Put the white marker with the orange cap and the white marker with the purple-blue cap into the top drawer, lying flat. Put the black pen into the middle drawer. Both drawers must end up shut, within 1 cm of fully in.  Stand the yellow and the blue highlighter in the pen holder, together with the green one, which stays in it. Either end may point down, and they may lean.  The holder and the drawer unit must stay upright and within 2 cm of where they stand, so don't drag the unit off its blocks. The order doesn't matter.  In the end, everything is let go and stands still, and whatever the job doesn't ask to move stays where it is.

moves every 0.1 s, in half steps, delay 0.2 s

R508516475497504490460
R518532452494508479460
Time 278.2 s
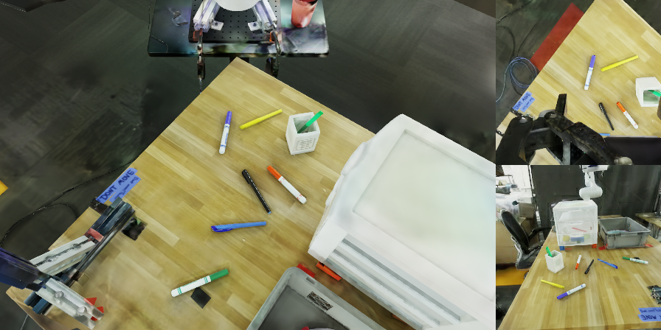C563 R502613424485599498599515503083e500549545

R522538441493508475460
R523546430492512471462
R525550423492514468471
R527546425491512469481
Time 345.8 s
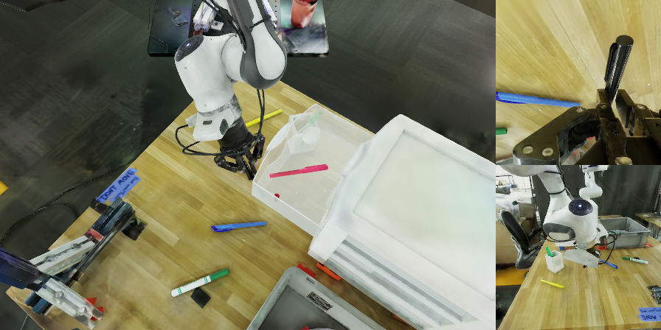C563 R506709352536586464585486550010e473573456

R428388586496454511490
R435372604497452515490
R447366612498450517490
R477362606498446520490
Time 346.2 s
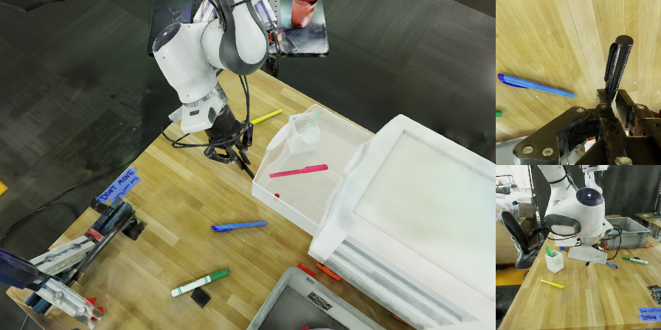C563 R499697357541585468575488565010e472566465

R502360596498444520490
R534366571498444520490
R554374551496444521490
R577390525496444521490
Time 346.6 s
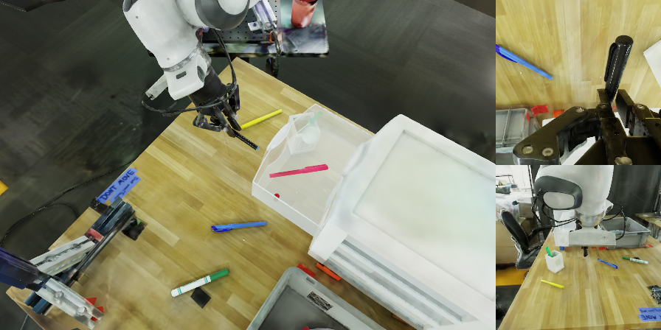C563 R498677368545587478556492582010e479554479

R591404501497444518490
R590426481497450515490
R586446470496456511490
R580460462499462508490
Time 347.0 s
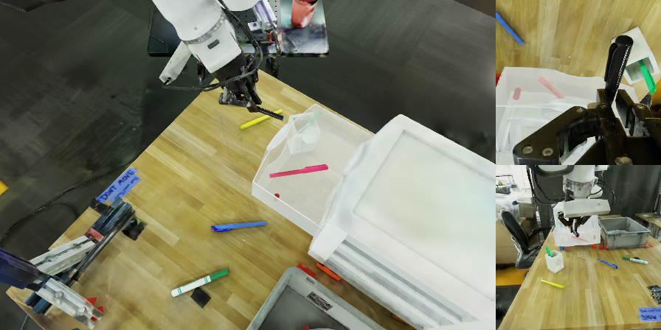C563 R514661370541590489529498596010e488550485

R553476467501474504490
R554486459500476503490
R560492454500474503490
R573494447501472504490
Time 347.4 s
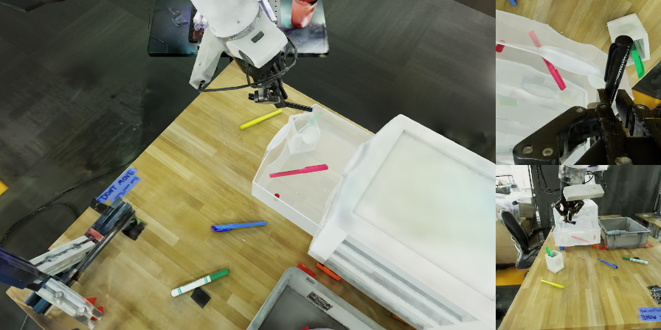C563 R524656367539592495514500599010e488551481

R562494453501478502490
R565500450501478502490
R565506447501476502490
R573512441501472504490
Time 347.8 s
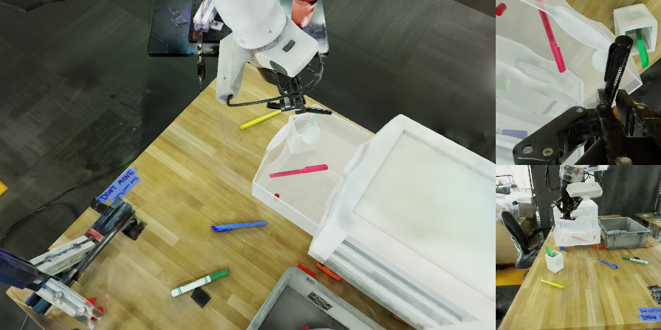C563 R533656363539592499503500600010e487555475

R558512448500480503490
R555528448500478503490
R550544447501476504490
R545546451501476504490
